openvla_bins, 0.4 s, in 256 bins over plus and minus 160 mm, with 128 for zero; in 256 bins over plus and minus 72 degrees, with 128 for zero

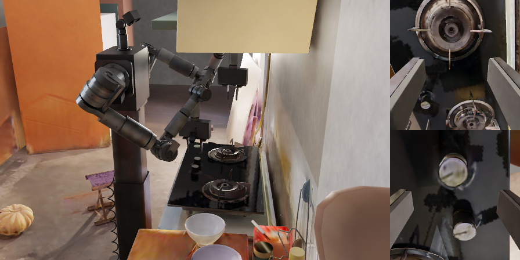R 0 99 1890, 0 94 35, -95 -11 29, 55. L 196 -172 2042, 0 94 34, 95 10 -29, 41. Camera 960, 0 -94 -34

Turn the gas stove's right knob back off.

done
